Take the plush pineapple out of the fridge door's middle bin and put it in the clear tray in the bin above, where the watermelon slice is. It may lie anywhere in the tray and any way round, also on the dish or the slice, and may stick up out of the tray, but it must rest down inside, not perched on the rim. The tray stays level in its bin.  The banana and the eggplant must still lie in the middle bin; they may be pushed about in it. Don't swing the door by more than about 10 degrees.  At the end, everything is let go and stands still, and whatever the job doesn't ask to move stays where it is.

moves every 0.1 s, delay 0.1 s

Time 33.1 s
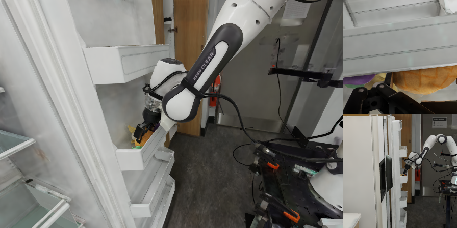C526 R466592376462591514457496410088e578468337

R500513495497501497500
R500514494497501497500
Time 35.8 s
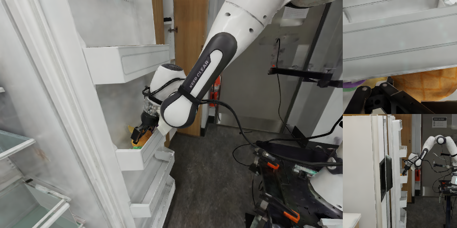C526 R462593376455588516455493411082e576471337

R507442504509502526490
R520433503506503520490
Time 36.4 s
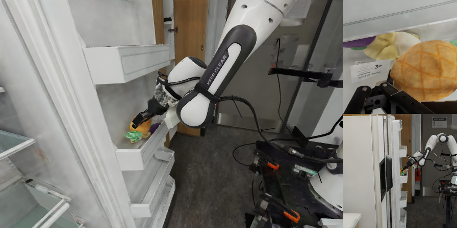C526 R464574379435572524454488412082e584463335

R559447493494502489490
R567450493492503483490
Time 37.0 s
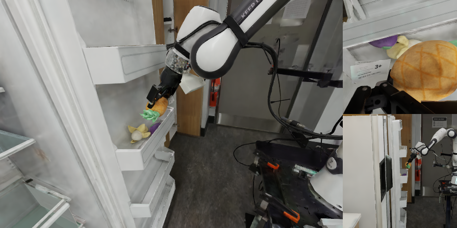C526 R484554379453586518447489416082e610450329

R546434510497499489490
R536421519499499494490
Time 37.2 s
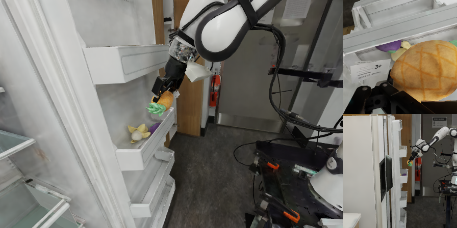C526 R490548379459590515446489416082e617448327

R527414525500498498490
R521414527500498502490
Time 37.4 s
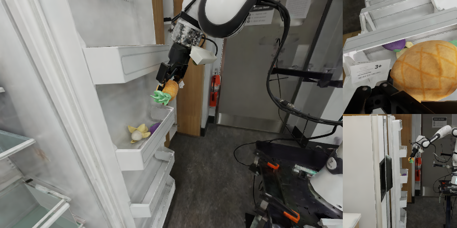C526 R495538381462592513446490417082e623447325

R517416528500498504490
R515418527499499505490
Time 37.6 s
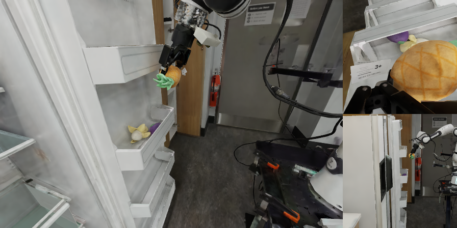C526 R497525385462591513446489417082e627447324

R513419527499499506490
R505419528500499508490
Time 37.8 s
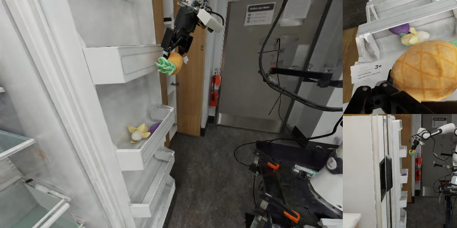C526 R499514389460591512446487417082e630447324

R497420530501499510490
R484424532502499512490
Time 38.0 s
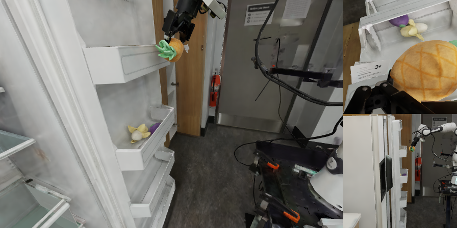C526 R499503393456589511447484417082e631447324

R473428535503499514490
R476451528503500510490
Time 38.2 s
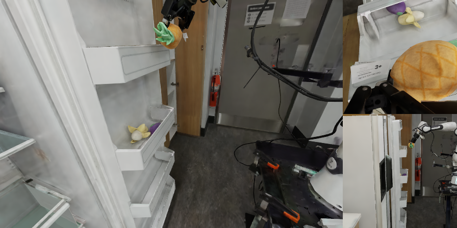C526 R498492396450586512448481417082e631447324

R483472520502500506490
R490487513502499502490
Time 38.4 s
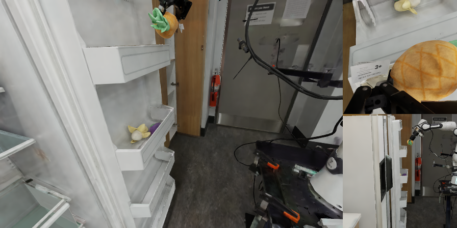C526 R494485400445583512449478417082e629447326

R496492509
R499492507
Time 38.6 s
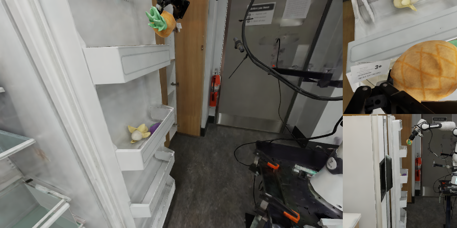C526 R492484401445583512449478417082e627447326

R501491506
R503491505
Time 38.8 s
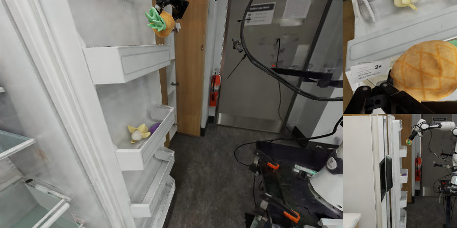C526 R492484401445583512449479417082e626447327

R503494503
R502498501
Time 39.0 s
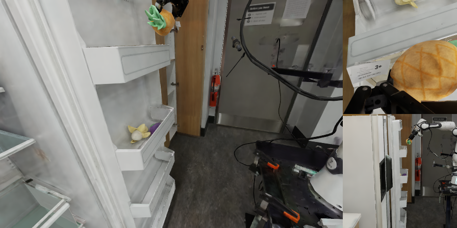C526 R492482402444582513450479416082e626447327

hold
R502501499
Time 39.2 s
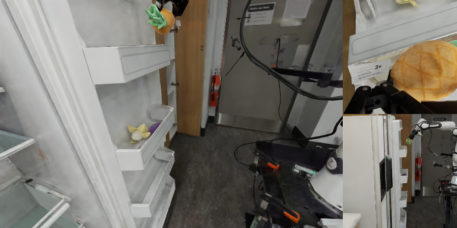C526 R492482403444582513450479416082e627447327

R501501499
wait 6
R487500506500505503490
R474499513500509505490
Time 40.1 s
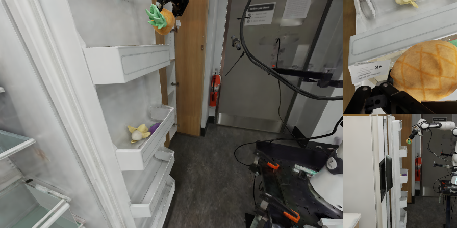C526 R492482403444582513450479416082e626447327

R463499520500513507490
R452502524501512507490
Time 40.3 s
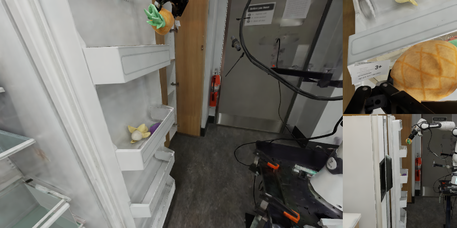C526 R490482403443581514448478418082e625447327

R446506526502509506490
R448507525502507504490
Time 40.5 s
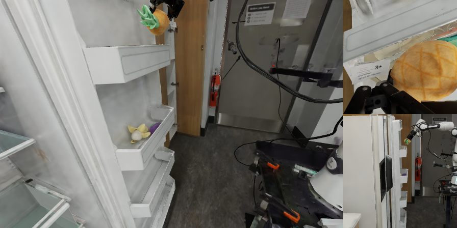C526 R485482405442580517445476420082e622448328

R451516523502505504490
R455522521502504504490
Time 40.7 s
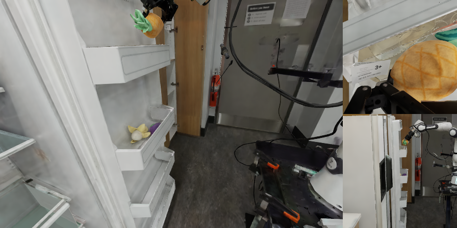C526 R478485408441579519443476422082e615449331

R465518516501503503490
R475521512501502502490
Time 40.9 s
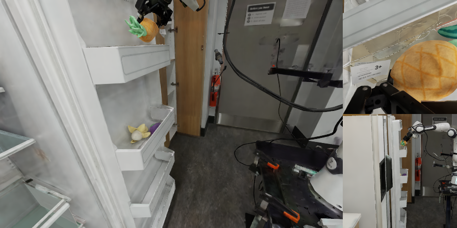C526 R474489410441579519442476422082e612450332

R482520508501502501490
R487517506
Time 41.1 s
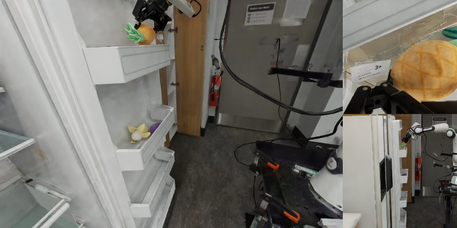C526 R471493411442579519442476422082e609451333

R490516505500501499490
R492515503500501498490
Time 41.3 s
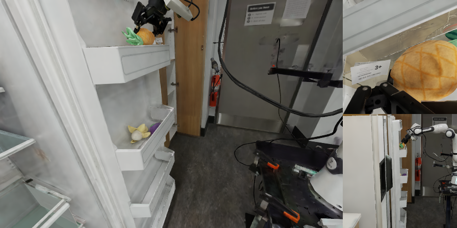C526 R470496412442580519441476423082e607451334

R493514503499501497490
R494513502499501496490
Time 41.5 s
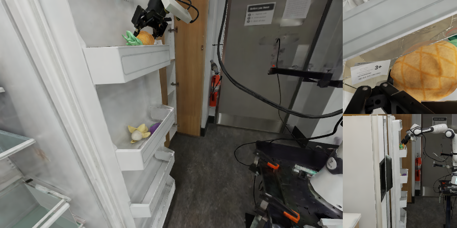C526 R470498412443580519441476423082e606452334

R495511502499501494490
R495510502498501493490
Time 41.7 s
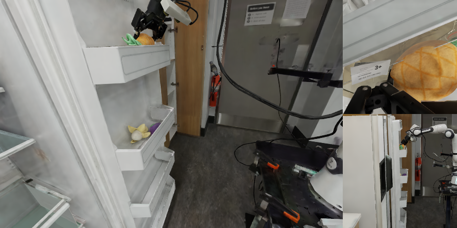C526 R470500412445581518441477423082e605452335

R496509503498502491490
R496510504498502490490
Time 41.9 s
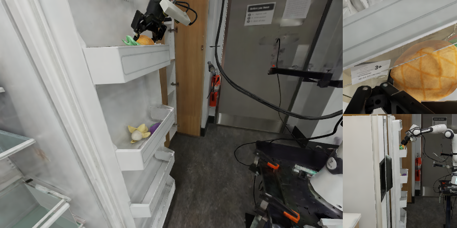C526 R470501411447583516441477423082e604453335

R496510505499502491490
R496508506501503493490
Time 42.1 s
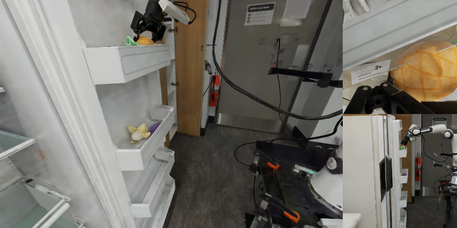C526 R470502411450585514440478423082e603453336

R496506507502503495490
R497504507502503497490
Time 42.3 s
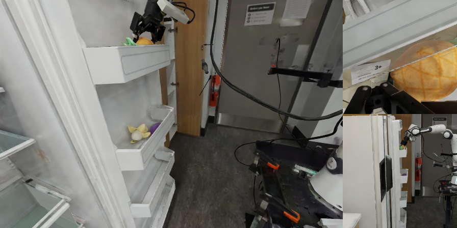C526 R470503411452587513440478423082e601454336

R497503506502503497490
R498503506502503498490
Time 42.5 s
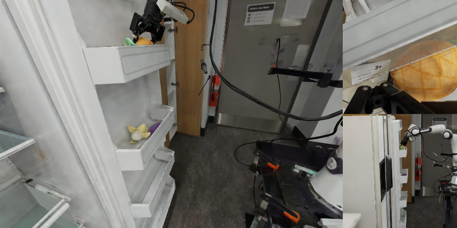C526 R469503411453587514439479423082e601454337

R498503505502502498490
R497502503
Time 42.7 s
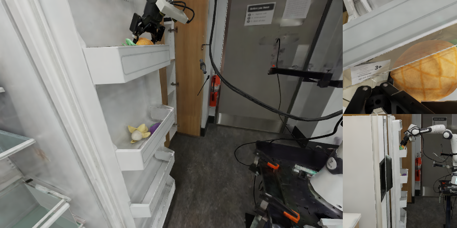C526 R469504412454587515438480424082e600455337

R498501501
hold
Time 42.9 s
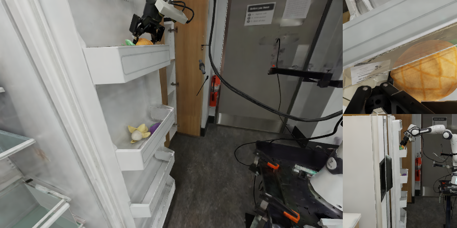C526 R469504413454588516438481424082e600455337

hold
hold
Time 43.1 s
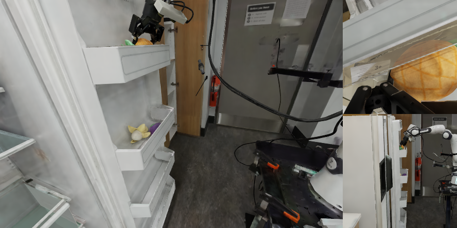C526 R469504413454588516438481424082e599455337

hold
hold
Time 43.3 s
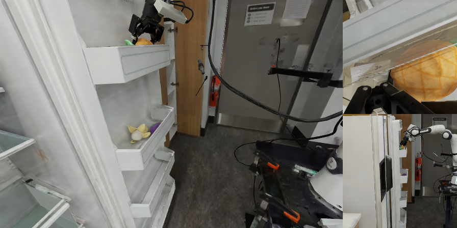C526 R469504413455588516438482424081e599455337

hold
hold
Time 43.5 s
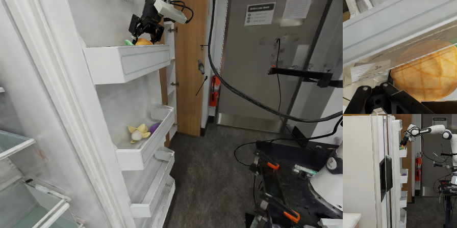C526 R469504413455588516438482424081e599455337

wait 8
R501500499500500500514
R501500499500500500507
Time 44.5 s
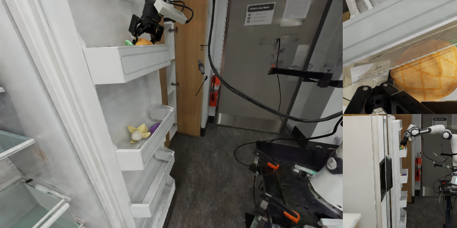C526 R469504413455588516438482424081e599455337

R501500499500500500507
hold
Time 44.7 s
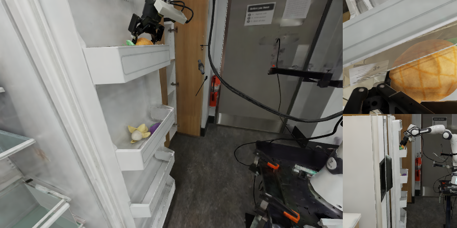C526 R469504413455588516438482424088e599455337

hold
hold
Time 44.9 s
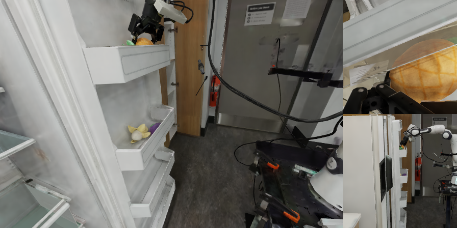C526 R469504412455588516438482424088e599455337

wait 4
R504491498501500505500
R508482497503500509500
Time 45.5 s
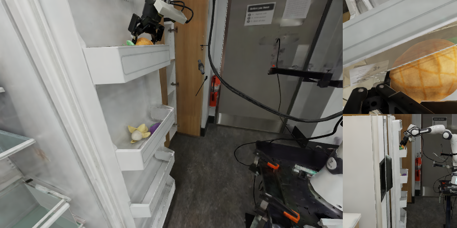C526 R469504412455588516438482424088e599455337

R514472495504500512500
R519466491504499513500
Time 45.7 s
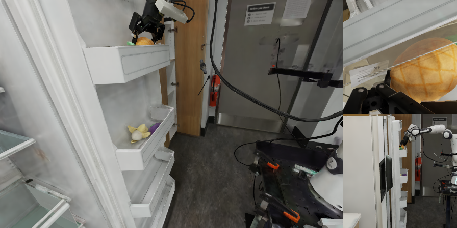C526 R470501413451585518438480424088e603453336

R527462487503499510500
R532461484501498507500
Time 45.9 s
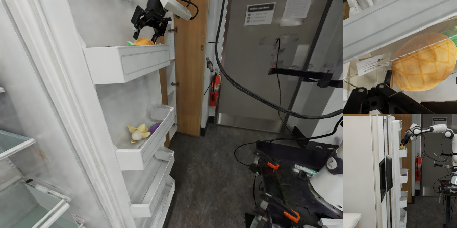C526 R473495412447582520438479424088e608451334

R539460482501498505500
R545461481501498503500
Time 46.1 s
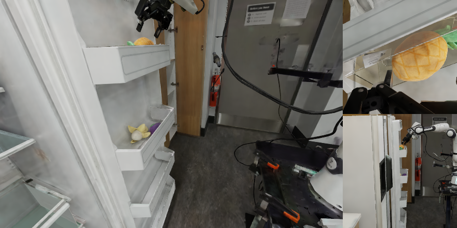C526 R477490410445581520439477424088e612450332

R543472483
R537482486500498499500
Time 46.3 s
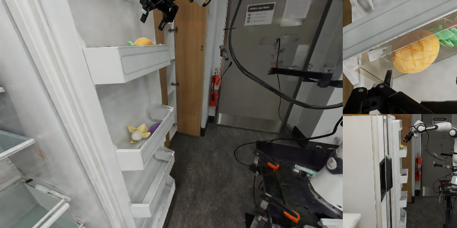C526 R482484408443580520439476424088e618448329

R528490490
R520496494
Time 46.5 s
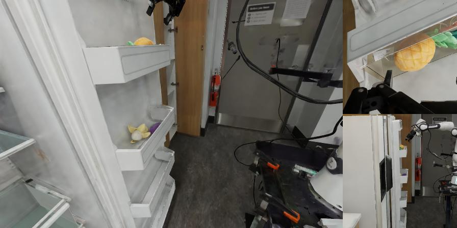C526 R488481405443580519440475424088e624447327

R515498497
R512498498
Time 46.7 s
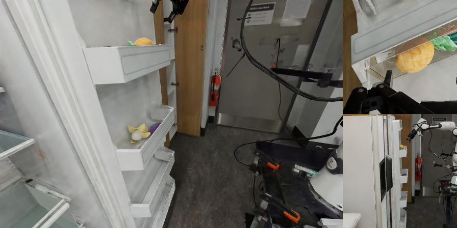C526 R491480404443580519440475424088e627447326

R511497499501499498500
R511496499
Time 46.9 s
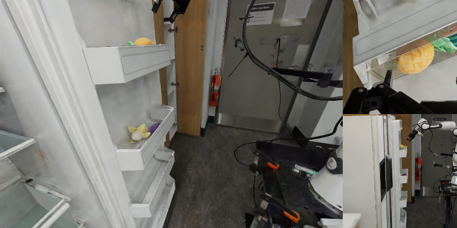C526 R492480404443580519440475424088e628447326

R511495500
R509496500
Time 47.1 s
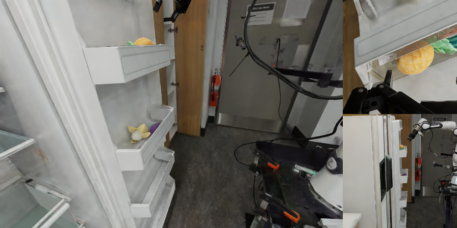C526 R494479403443580518440475424088e629447325

R507497501
R504498502
